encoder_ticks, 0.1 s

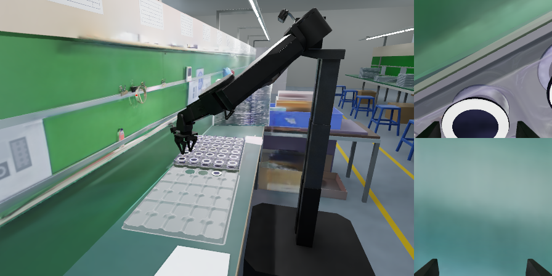R joints -35 48 70 -104 -64 -42 56, 386 -245 125, 26 5 -96, 18 -98 -1, 57. L joints 50 -22 -78 52 65 5 -63, 503 190 44, 1 0 -100, -45 -89 0, 48. Camera 113 1248 472, 25 -92 -31, -97 -26 0
1645,2593,2847,870,1324,1569,2683,57,2618,1794,1155,2637,2785,2100,1326,48

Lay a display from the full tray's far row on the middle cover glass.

1645,2593,2847,870,1324,1569,2683,57,2617,1798,1152,2629,2783,2098,1326,48
